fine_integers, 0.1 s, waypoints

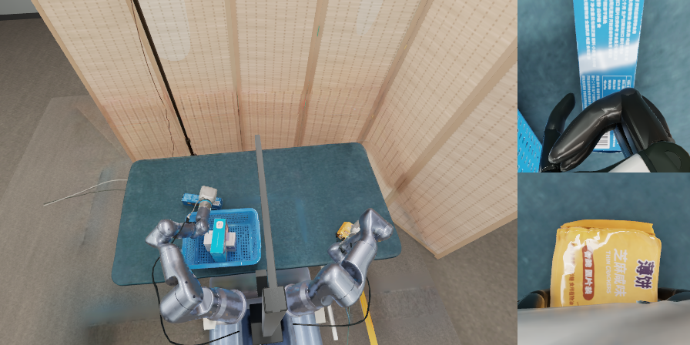R 296 -466 31, 17 20 -97, 75 -67 -1, 92, tips -25 76 134, -32 152 135, -35 78 86, -47 79 69, -62 78 62. L 532 234 32, -3 -14 -99, 97 -23 0, 70, tips 24 86 126, 39 143 134, 37 79 83, 48 81 66, 63 81 57. Camera -137 18 1277, 56 -3 -83, -7 -100 -1
29608,-46594,3053,-27438,-12277,-3572,9151,-2549,7626,13368,-3250,15233,13497,-3451,7812,8556,-4651,7873,6946,-6190,7827,6195,53183,23447,3176,23882,18918,-1700,7014,2446,8556,12590,3883,14313,13437,3727,7884,8306,4761,8085,6555,6306,8137,5696

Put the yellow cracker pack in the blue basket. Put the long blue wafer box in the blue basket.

29502,-46630,2945,-27405,-12316,-3569,5591,-2443,8073,13073,-3334,14526,13607,-3451,7812,8556,-4648,7874,6940,-6190,7827,6195,53183,23447,3176,23921,18945,-1553,3351,2311,8897,12246,3927,13536,13431,3727,7884,8306,4761,8085,6555,6306,8137,5696
